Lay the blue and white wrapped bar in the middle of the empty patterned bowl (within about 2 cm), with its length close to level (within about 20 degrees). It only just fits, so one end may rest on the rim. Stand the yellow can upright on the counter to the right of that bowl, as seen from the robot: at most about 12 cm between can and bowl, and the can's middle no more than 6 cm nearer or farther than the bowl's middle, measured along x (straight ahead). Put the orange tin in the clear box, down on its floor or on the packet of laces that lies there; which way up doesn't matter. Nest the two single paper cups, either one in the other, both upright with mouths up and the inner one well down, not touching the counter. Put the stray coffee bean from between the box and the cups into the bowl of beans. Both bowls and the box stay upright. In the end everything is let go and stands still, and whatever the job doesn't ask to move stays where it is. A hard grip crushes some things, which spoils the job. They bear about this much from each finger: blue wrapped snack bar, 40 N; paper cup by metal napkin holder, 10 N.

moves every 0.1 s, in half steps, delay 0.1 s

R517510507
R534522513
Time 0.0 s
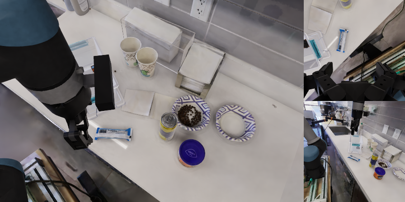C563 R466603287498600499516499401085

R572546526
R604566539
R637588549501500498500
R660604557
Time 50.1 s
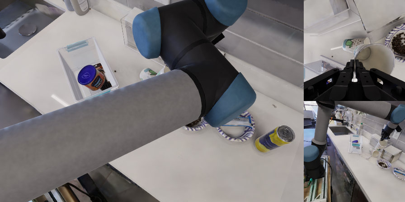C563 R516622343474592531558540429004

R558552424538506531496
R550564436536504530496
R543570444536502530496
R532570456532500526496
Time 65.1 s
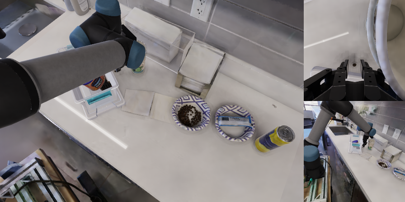C563 R463675379493600495561501421024

hold
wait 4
R498508499
R498518499
R498516499
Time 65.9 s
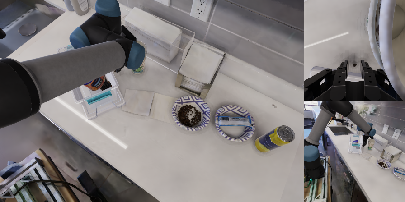C563 R463676379493600495561501421024

R498514499
R498508499
R500504500
hold
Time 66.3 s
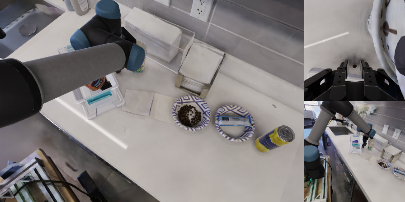C563 R462677378493600495561501421024

R500502500
R500502500
hold
hold
hold
hold
R500502500
R500504500
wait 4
R500500500
R500498500
R500498500500500500476
R500498500500500500476
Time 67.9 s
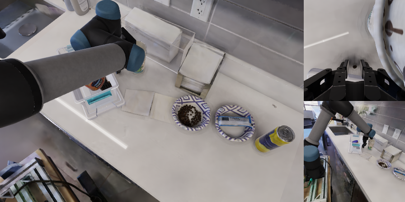C563 R462678378493600495561501421024

R500498500500500500476
hold
R501496498500500500488
R501496498500500500493
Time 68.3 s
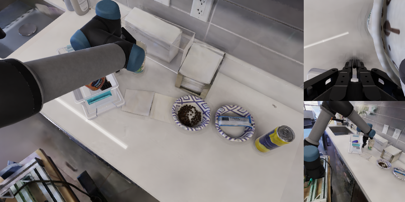C563 R462678378493600495561500421008

R501496498500500500493
R501496498500500500493
R501496498
R501496498
R501496498
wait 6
R502476501
R503454504
R506402505
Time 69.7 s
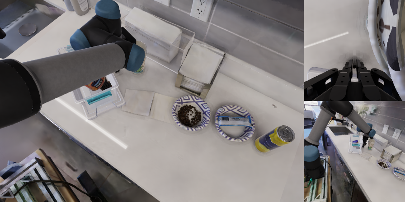C563 R462677378493600495561500421007

R507356508
R512318504
R514296498501500498493
R529310479
